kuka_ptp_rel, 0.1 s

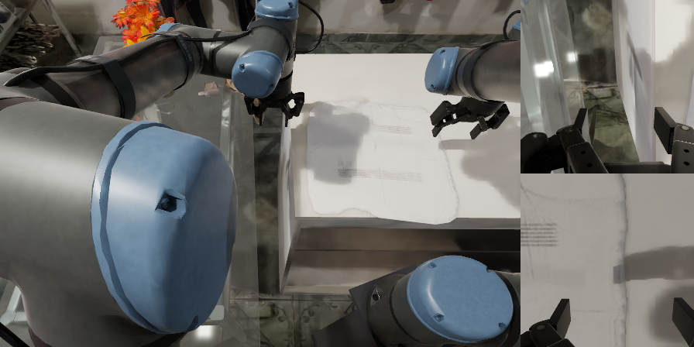R joints -118 -95 -126 -49 90 -4, 319 -627 126, 0 0 -100, -42 -91 0, 88. L joints -125 -127 -78 -65 90 -12, 507 -213 139, 1 -1 -100, -40 -92 0, 60. Camera 19 -13 749, 49 -16 -85, -33 -94 -1

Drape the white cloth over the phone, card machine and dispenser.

L: PTP_REL {A1 -1.87, A2 -1.50, A3 2.42, A4 -1.00, A5 0.17, A6 -1.44}
L: GRIP(60.3)
